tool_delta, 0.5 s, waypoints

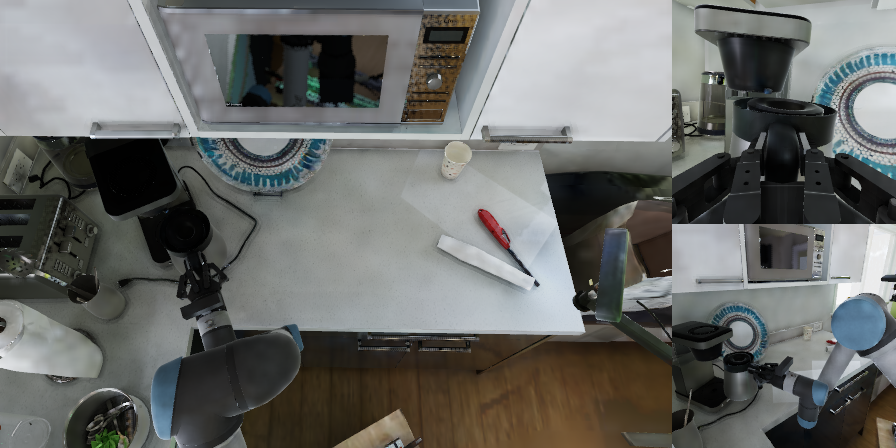R -359 1031 421, -39 -4 92, 92 -7 39, 25. Camera 1220, 0 89 46, 100 0 0

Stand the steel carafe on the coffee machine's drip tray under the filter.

R497481526500500500475
